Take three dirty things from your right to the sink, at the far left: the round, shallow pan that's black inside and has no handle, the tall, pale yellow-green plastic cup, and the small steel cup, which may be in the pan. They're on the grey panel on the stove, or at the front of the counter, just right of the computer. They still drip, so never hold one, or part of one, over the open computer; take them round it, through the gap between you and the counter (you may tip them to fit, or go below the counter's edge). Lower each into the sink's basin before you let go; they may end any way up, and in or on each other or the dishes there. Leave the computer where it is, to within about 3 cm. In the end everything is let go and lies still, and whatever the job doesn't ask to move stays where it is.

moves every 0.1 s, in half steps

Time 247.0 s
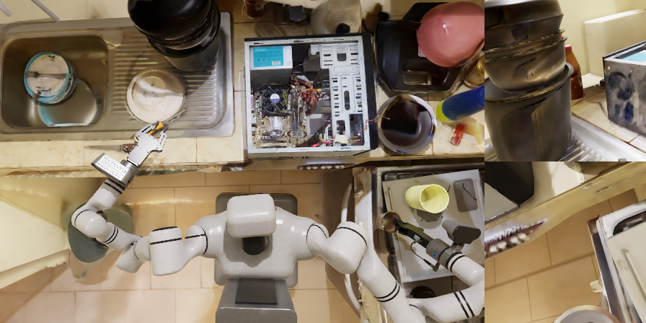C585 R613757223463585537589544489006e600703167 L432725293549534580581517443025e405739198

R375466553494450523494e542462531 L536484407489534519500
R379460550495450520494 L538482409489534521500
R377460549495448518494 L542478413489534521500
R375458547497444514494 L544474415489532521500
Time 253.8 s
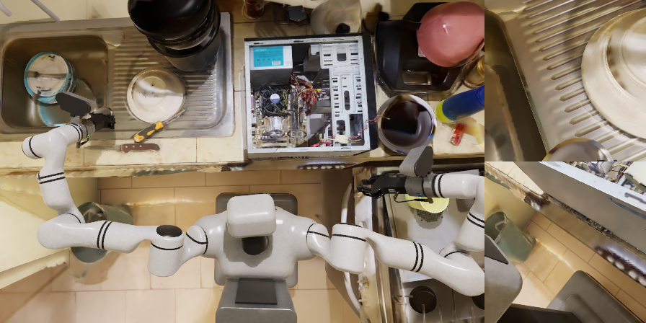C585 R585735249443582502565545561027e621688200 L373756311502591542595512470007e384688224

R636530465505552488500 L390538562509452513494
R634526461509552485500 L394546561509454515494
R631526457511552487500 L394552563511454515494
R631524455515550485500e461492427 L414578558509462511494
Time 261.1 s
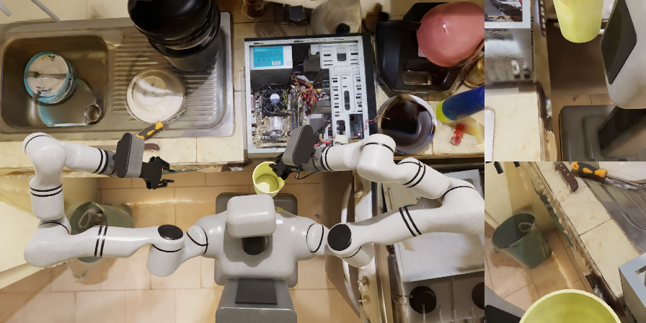C585 R509721264441581498534527590003e606662244 L444715256552584485489489401025e388667222

R359498496504496504498 L555470482491536485500
R360502498 L549474485491532485500
R370502501504494502498 L537480487491524487500e515506549
R382506500502496500498 L529484490493520488500e514500535
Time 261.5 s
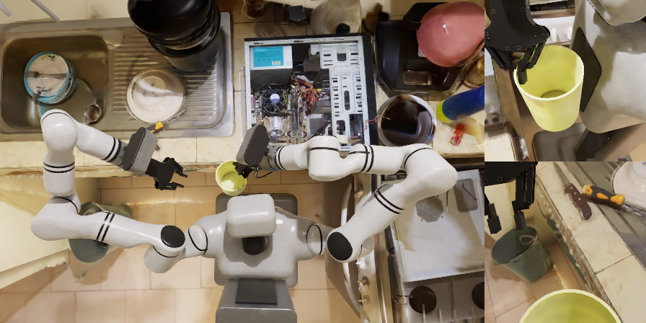C585 R484722266441581499535526590003e587660261 L452710252556577469469485406025e391670234

R406508501 L514492497498510494500
R420506500500498498498 L506496500
R456504501
R484500495
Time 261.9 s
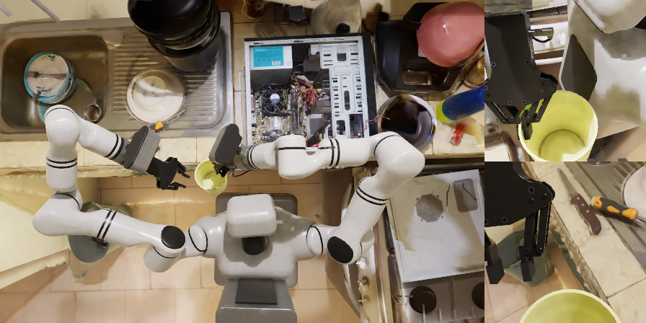C585 R471723266442581499534526590003e573659267 L454709252556576467466485407025e392670236

hold
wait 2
L533504490498500498500
L565506479496500498500
L570524473496502498500
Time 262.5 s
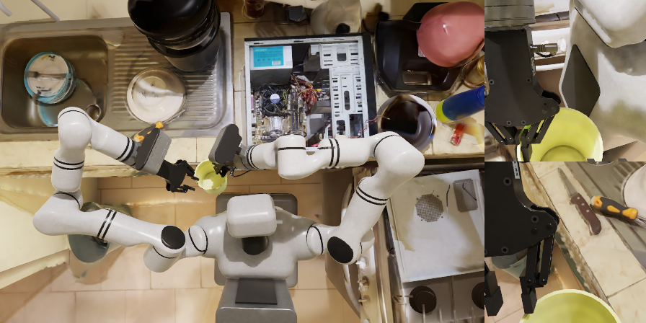C585 R471723266442581499534526590003e573659267 L462711250557575465466483407025e392670237

L562540472498502498500
L540542475
L521536481
L507522491500500500475
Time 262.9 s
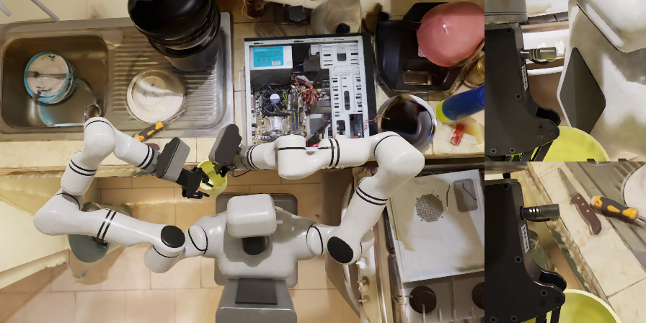C585 R471723266442581499534526590003e573659267 L469718245557574464465482408020e391672236

L504510498500500500475
L502502500500500500485
hold
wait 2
R500500502502500502521
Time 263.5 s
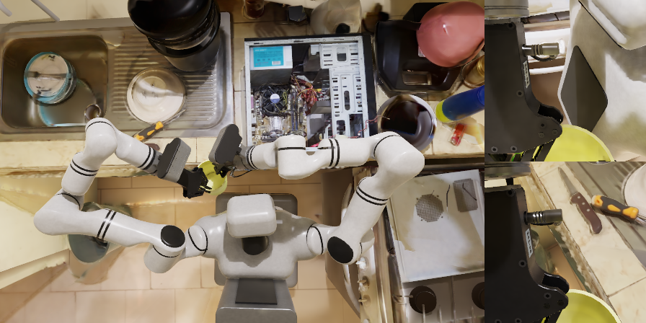C585 R471723266442581499534526590004e573659267 L469718246557574464466482408004e390672236

R500500502502500502521
R500500502500500500516
hold
hold
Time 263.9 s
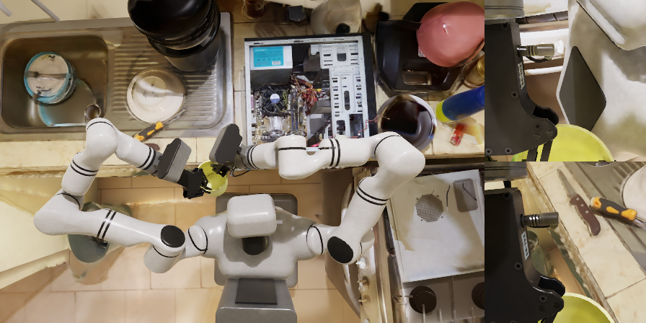C585 R471723266442581499534526590022e574659267 L469718245557574464465482408004e390672236

hold
hold
R514470501 L479516513502492502496
R528440504498500500500 L460530527502484504496
R567434513486510507500 L432530555503466510496
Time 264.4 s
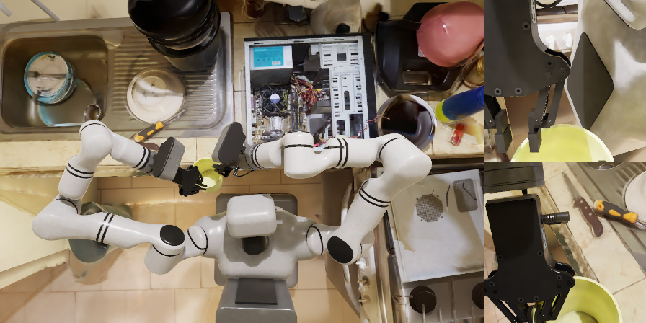C585 R475716266441580497533528590022e578659264 L464722249558575469473483405004e389672232

R603446513473518512500 L413522576505456512496
R629476515465526512500 L400518585505450516496
R633496509459528515500 L398516585505448516496
R639512504457532515500 L396514583507448514496e495494462
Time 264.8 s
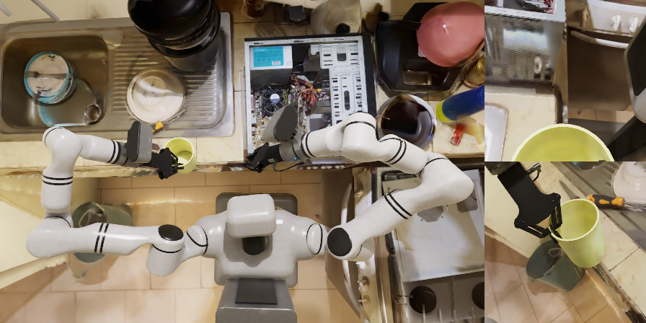C585 R499710266431571487540552575022e601665253 L445726266557582492507486401004e387669222

R637514505457534515500 L394516584509448513496e496498468
R637516503459536511500 L391520578507448512496
R636512501459538511500 L389520578507448512496
R638512498461540509500 L387520576509448509496
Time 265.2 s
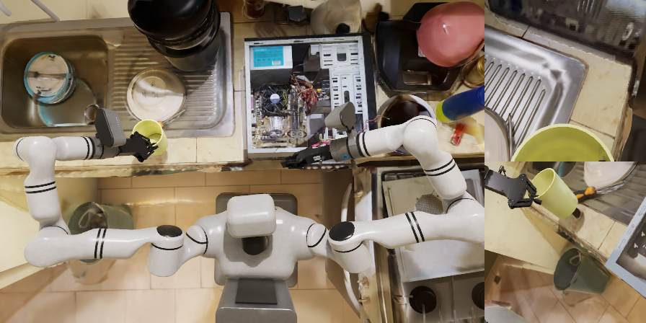C585 R525711266422560486548573548022e616670232 L423729282548586516542493410004e387669217

R638514496460544507500e525502398 L385522574509448509496
R638516494464546504500e513498405 L383526570507446510496
R638522492468546504500 L385528570507448510496
R636530491472550502500 L385530570507450510497e492526507
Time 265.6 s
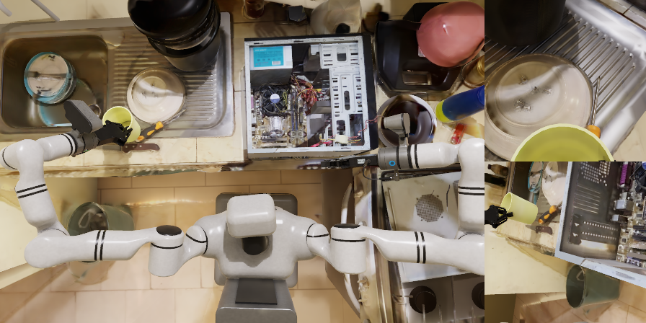C585 R552714265417555498554583515022e619670213 L400735296532588535573501431004e386670216

R632536491476550500500 L385528570507450510496e491530515
R630546489480552497500 L391526570511450507497
R628552491484552497500 L390528566511452507497
R626560491486554495500 L388528560511452509497
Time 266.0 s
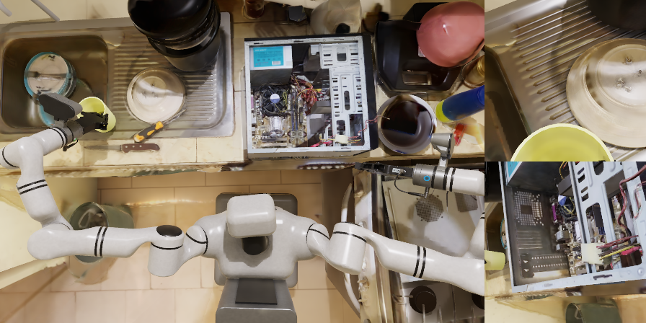C585 R578723264421558520556582485022e617670201 L376741309511587548592509462004e385675219

R622564494490552495500 L388526558513452509497
R620566500491552493500 L391522552517454511497
R619566504493554492500 L389524546517452511497
R619564510493552492500e498530466 L390526540517454511497
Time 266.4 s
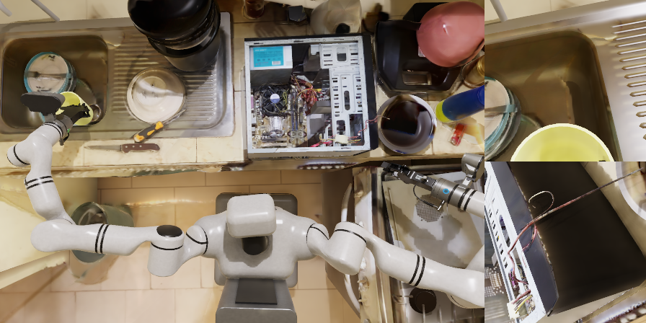C585 R602735265436563544550578461022e616674193 L353747318487581556598517498004e384679221

R619564512493552492500e498532474 L392528538517456511497e495540520
R618560522495552492500 L392530538519456513497e498548526
R618558524493552492500 L394540535519456513497
R610550526493546492500 L402560533519460511497
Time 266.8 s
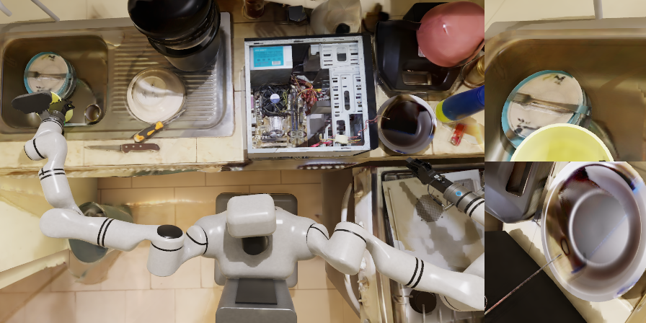C585 R626747269459568560536573442022e617679190 L330754324460572557591524534004e385688227

R598542529493542492500 L408574534519464511497
R580532527496534494500 L437602522511476507497
R566528522496526496500 L467618516506486504497
R537516511498514498500 L488608507502492500497
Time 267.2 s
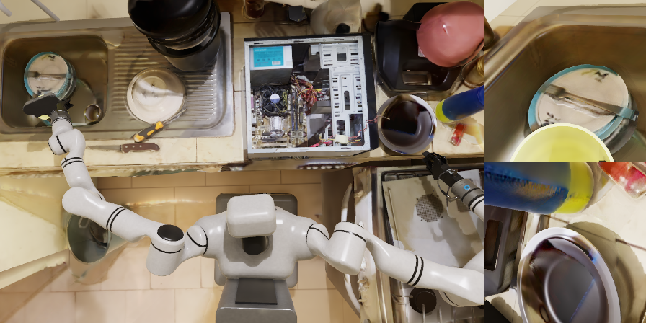C585 R641753274475571565524570433022e618681191 L317773328447565555583525550004e389703238

R512504503 L500590502
L502554504
L502532502
L498516502
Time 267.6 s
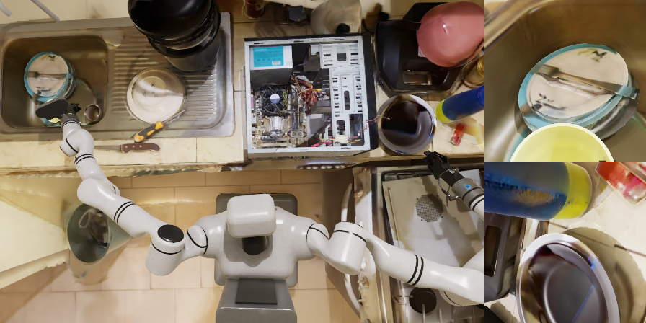C585 R642753275476571566524570433022e618681191 L317783328448566554583525550004e394711243

L498512500
L500506500
hold
hold
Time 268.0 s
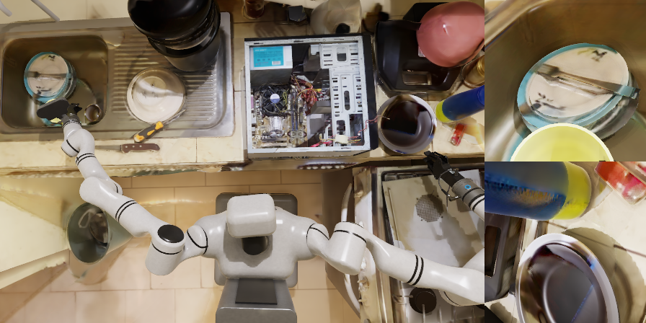C585 R642753274476572566524570433022e618682191 L317784328447565554583525550004e395712244

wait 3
R493526511 L500502498500500500535
R487550521 L500502498500500500535
R480558529 L498502498500500500527
R482552535 L498502498500500500508
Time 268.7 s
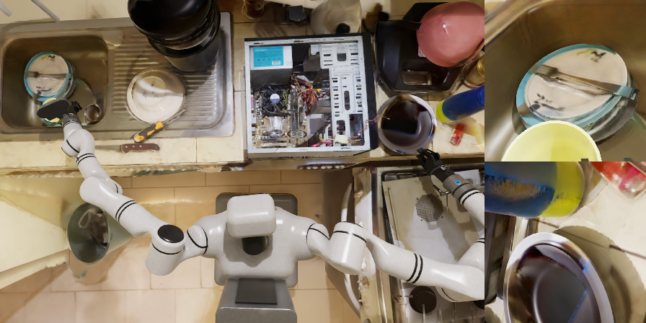C585 R640762278477572566524570432022e619685192 L317784328448565555583524550036e395712244

R484538529 L500494496
R488526523 L502488496
R493514513500500500478 L502456494
R494508506500500500478 L502426494
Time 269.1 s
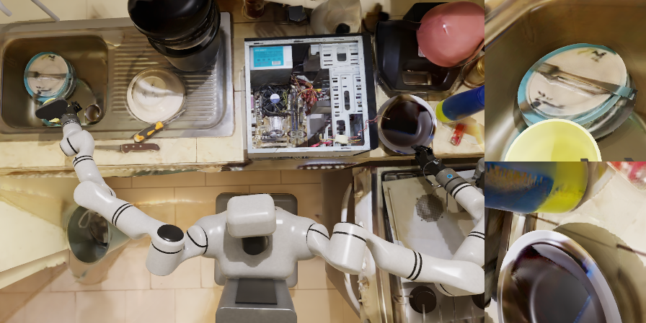C585 R638766283476571566524570433007e620689194 L318780327448566554583523552037e391708239

R498504500498500500488 L500392494500504506500
R500506496 L499378490
R500506496 L501382488
R500506496 L501392488
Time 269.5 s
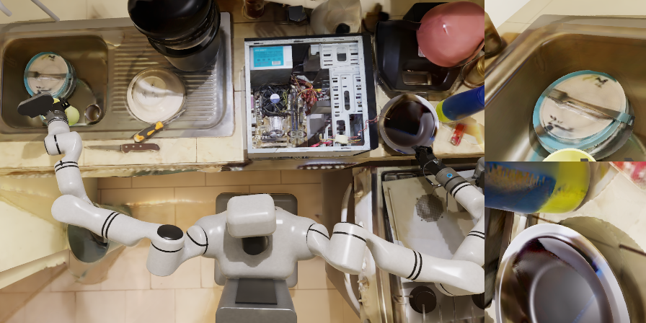C585 R638766283476571566524570433003e620689194 L320760325448565555583524551037e385694231

R500506496 L505414488
R500506496 L505428490
R500506496 L504460494
R500504496 L500480500
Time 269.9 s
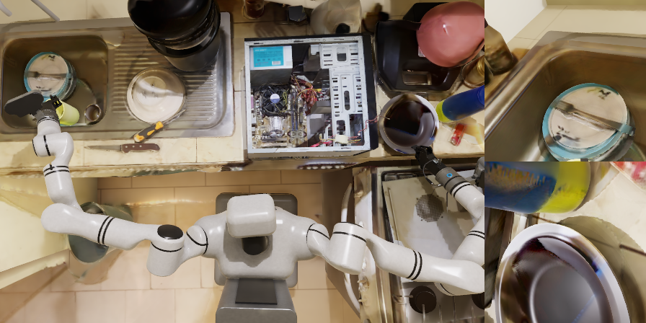C585 R638766283476571566524570433003e620689194 L320749323447565555583525551037e384686228

R500504496 L502496502
R500504496 L502496504e500508500
R500504496 L500496502
R500504496
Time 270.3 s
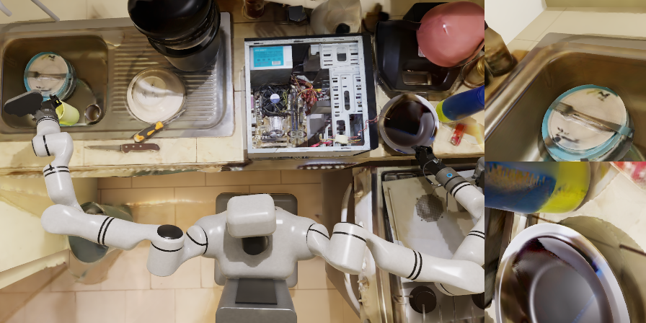C585 R638766283476571566524570433003e620689194 L321749323447565555583524551037e384687227

R500504496
R500504496
R500504496
R500504496
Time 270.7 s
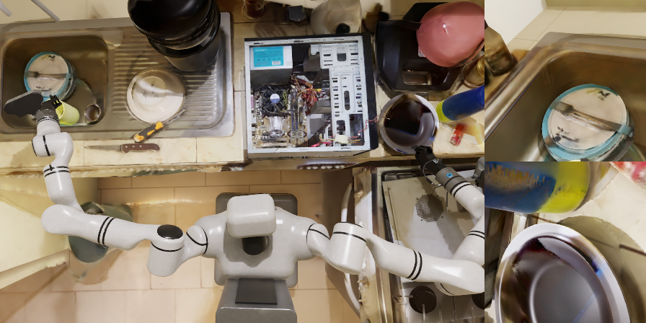C585 R638766283476571566524570433003e620688194 L321749323447565555583525550037e384687227

R500504496
R500504496
R498478478 L526496494494510498491
R499454460496500500498 L549492491488520497491
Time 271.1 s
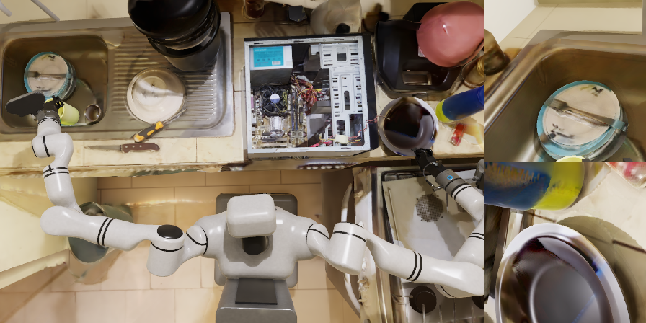C585 R638765279476573564524569431003e619686193 L324749323451567556586526545032e384685226

R499434430486498503498 L579482483484530497494
R497430406478498506498 L598478473480536497500
R498444384468498508498 L612476466476542498500
R497456376465496508498 L614474464476544498500
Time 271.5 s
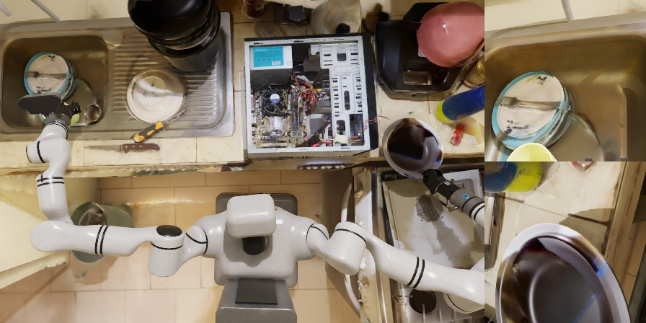C585 R636754258471582549522556420003e616673192 L346745318469577556595528515029e384677219

R484460379461492511498 L618476462476544498500
R472464382457492511498 L619478460476542498500
R449464405457486515498 L621476458478544498500e507476485
R435464424457482517498e498472534 L621474458478546500500e505482492
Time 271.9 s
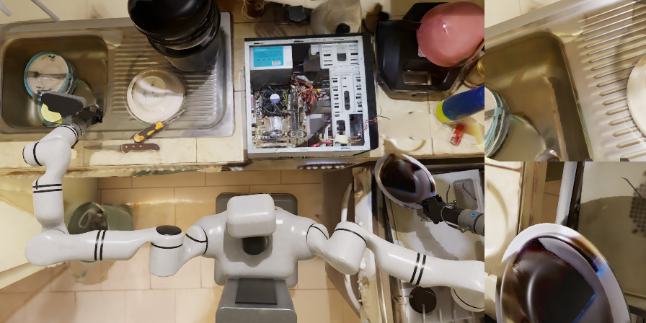C585 R629748234460590518523529407003e614665197 L371740311488586550594526479029e386670216

R406462470461478519498 L619482450478546498500
R386464500465474520498 L621480450480546495500
R371464523471470522498 L619474450482546495500
R372466535475472520498 L617474446482548495500
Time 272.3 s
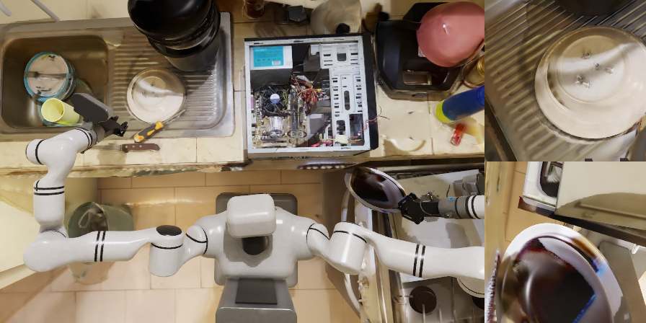C585 R606742232446584488534508406003e614661206 L396737300506592538582517445029e388666216

R371466545479472515498 L612472444484548495500
R371466545479472511498 L610472442485548493500
R369466541480472505498 L606472439485548493500
R366466535482472503498 L604472437485548493500e500510532
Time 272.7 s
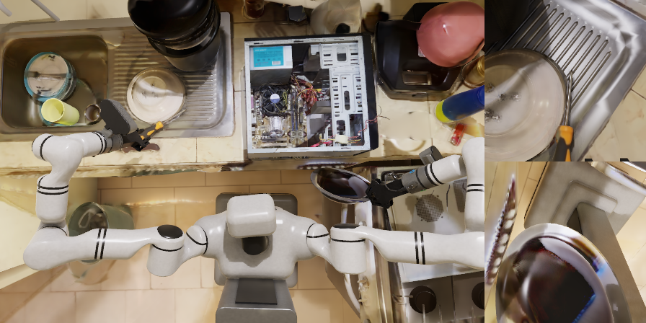C585 R581737239446577465546492411003e616664218 L418732287520595522559506419029e389665219

R363464525484474501498 L602470437485550491500e501516544
R361464522486476499498 L604472435485552489500
R361466520492480499498 L600470435483550489500
R361468520496482502498 L598468435483550491500
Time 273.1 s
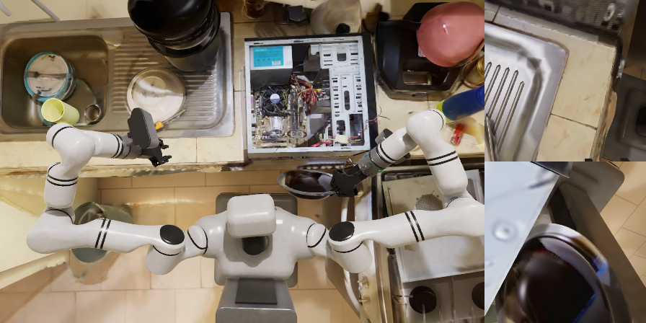C585 R555731244453574451553479418003e614671238 L438726273531595501527492404029e390667230

R361468516496484502498 L596466439483550491500
R361468514494486502498 L596464437481550491500
R358468512490486501498 L596464437479548491500
R358470512488486499498 L596464437479550491500
